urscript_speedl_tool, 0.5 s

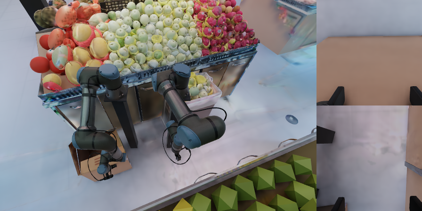R 138 1236 409, 1 100 0, 35 0 -94, 87. L -487 1575 376, -9 96 25, -94 0 -34, 88. Camera 1891, 0 80 59, 100 0 0

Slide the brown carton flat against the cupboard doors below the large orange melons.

speedl(in_tool([0.000, 0.000, 0.000, 0.00, 0.00, 0.00]), a=5) # right
rq_move(0) # right
speedl(in_tool([0.043, -0.007, -0.002, 0.00, 0.02, 0.00]), a=5) # left
rq_move(0) # left
